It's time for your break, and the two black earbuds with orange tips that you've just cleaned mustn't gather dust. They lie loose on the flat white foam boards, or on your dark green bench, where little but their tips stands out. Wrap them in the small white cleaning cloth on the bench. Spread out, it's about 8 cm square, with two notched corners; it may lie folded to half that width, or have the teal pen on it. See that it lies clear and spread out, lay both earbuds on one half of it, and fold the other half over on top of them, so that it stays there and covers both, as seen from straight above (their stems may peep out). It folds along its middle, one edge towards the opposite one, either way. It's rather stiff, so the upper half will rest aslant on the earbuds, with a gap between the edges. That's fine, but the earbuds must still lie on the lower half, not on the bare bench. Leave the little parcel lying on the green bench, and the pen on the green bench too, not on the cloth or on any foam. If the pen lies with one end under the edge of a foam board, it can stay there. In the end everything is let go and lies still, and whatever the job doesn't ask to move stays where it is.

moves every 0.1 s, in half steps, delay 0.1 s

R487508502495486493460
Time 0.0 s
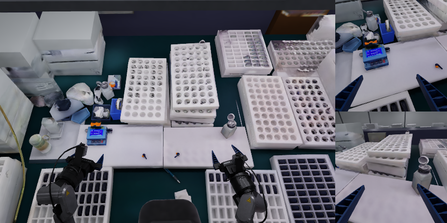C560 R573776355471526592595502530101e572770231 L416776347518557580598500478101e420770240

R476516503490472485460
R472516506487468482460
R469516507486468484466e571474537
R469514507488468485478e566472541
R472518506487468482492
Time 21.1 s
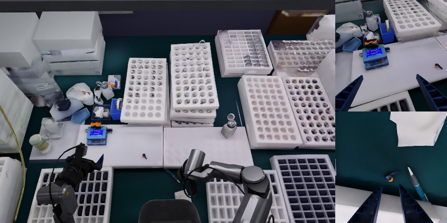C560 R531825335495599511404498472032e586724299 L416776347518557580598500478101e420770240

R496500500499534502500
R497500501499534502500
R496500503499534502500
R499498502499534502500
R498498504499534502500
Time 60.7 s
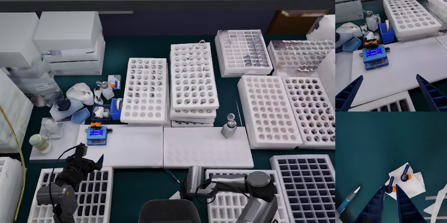C560 R526828308488599500497500400020e592726295 L416776347518557580598500478101e420770240

hold
R501500498500500500490
hold
R500500500500500500504
hold
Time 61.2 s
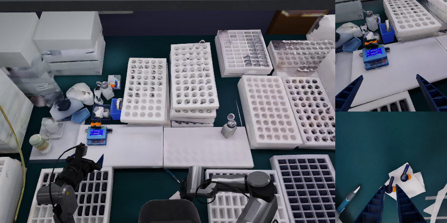C560 R526828308488599500497500400020e592726295 L416776347518557580598500478101e420770240

R500500500500502500490
R501506498
R501512498500500500504
R502510496
R500510496500502500490
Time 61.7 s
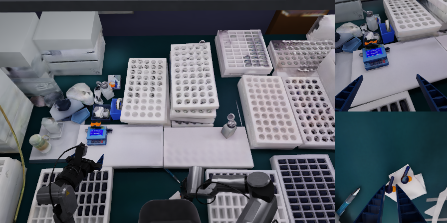C560 R526829308488599500496500400020e592727295 L416776347518557580598500478101e420770240

R498512495
R498512495500500500504
R499506497500500500514
R498502499500500500507
hold
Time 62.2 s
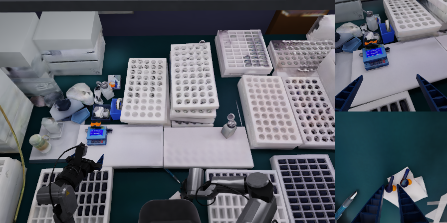C560 R526831307488599501496500400026e591728294 L416776347518557580598500478101e420770240

hold
hold
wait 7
R500502500
R500502500500500500486
R500500500500500500486
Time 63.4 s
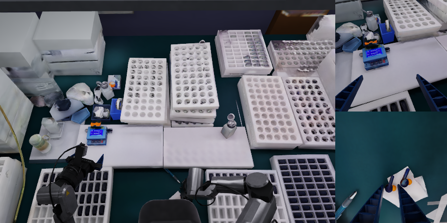C560 R526831307488599501496500400023e591728294 L416776347518557580598500478101e420770240

R500500500500500500493
R500500500500500500493
R500500500500500500493
R498498499
R496496498
R496498498
R496500500
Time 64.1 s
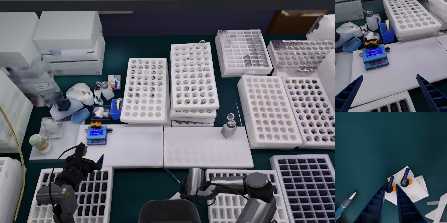C560 R526831307488599500495500400020e591728294 L416776347518557580598500478101e420770240

R496500500500500500514
R497500501500500500505
hold
hold
hold
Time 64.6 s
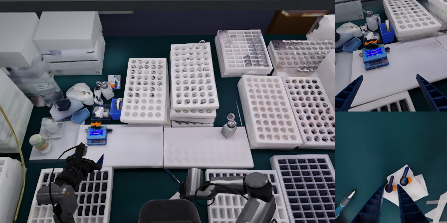C560 R525831307488599500496500400025e591728294 L416776347518557580598500478101e420770240

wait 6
R500482500499510502500
R500464500501520503500
R499462502503530504500
R496470500500534504500
R489484490500536504500
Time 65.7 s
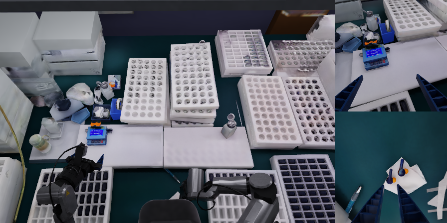C560 R525825307486599503478500402025e593727294 L416776347518557580598500478101e420770240

R482492486501538503500
R478498477500536504500
R474500480499534506500
R477504479499536506500
R476502481500536504500
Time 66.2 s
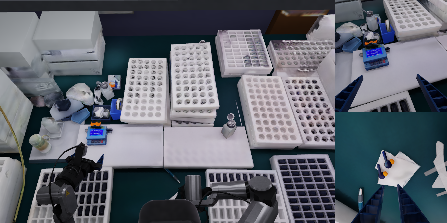C560 R520824304485598509445499417025e593731291 L416776347518557580598500478101e420770240

R484502483498518504500
R484502487498516504500
R487502491501524503500
R483500484501520503500
R490500488499512502500
